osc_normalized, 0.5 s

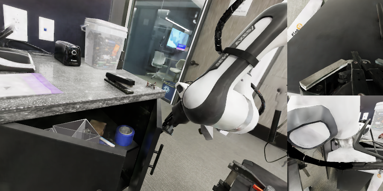R 614 -58 -98, 46 -2 -89, -45 86 -25, 0. Camera 358 370 206, 64 -69 -35, -65 -72 25

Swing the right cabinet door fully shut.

[0.439, 0.245, 0.002, 0.215, -0.200, -0.265, 1.00]
